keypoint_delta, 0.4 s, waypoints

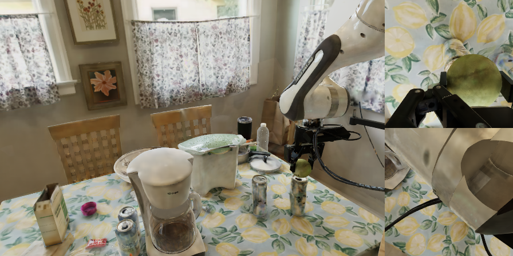R 358 479 768, -3 100 0, -97 -3 -23, 66. Camera 679, -2 36 93, 100 6 0

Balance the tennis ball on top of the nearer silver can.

R500499510491498497525504504
